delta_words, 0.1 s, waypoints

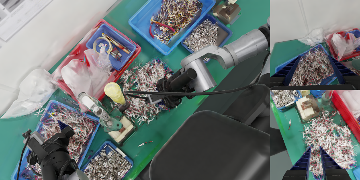R 93 916 133, -41 89 -20, -41 2 91, 31. L -316 791 1, -50 61 62, 79 2 61, 103. Camera 1007, 0 98 19, 100 0 0

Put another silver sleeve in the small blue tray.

R near 40 tipnear 1 ccw 5 tipleft 2 close 1
